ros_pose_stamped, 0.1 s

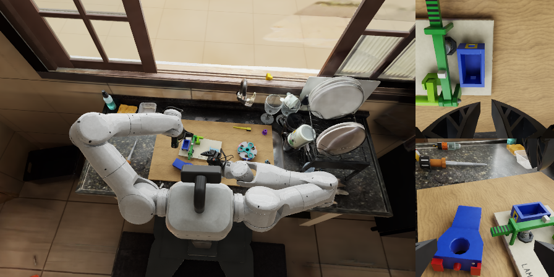R 265 30 108, 35 81 -47, 93 -38 4, 87. L 395 134 132, 28 -4 -96, 11 99 -1, 20. Camera -178 -25 1209, 47 2 -88, 6 -100 1
right_pose: {position: {x: 0.2649, y: 0.0295, z: 0.1084}, orientation: {x: -0.705, y: -0.489, z: -0.436, w: 0.271}}
right_gripper: {position: 0.0875}
left_pose: {position: {x: 0.3946, y: 0.1343, z: 0.1320}, orientation: {x: 0.054, y: 0.989, z: -0.014, w: 0.140}}
left_gripper: {position: 0.0204}

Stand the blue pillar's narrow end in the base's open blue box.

right_pose: {position: {x: 0.2521, y: 0.0330, z: 0.0959}, orientation: {x: -0.717, y: -0.478, z: -0.432, w: 0.267}}
right_gripper: {position: 0.0879}
left_pose: {position: {x: 0.3959, y: 0.1487, z: 0.1379}, orientation: {x: 0.052, y: 0.988, z: -0.014, w: 0.143}}
left_gripper: {position: 0.0197}
